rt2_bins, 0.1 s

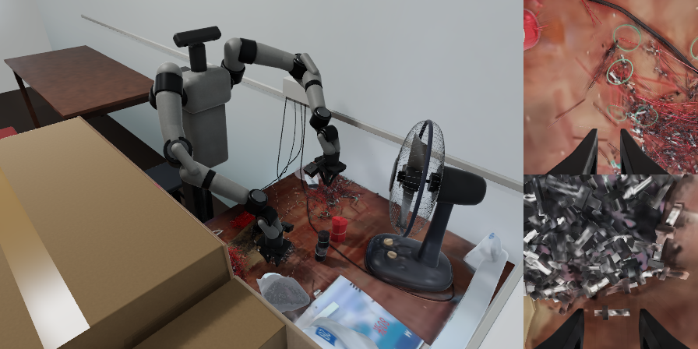R 512 -109 14, 0 -1 -100, 95 31 0, 31. L 475 197 179, 0 -1 -100, -99 12 0, 13. Camera 1103 -692 942, -61 55 -56, 67 74 0

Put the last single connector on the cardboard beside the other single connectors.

0 128 128 128 128 128 128 164 128 128 128 128 128 128 219
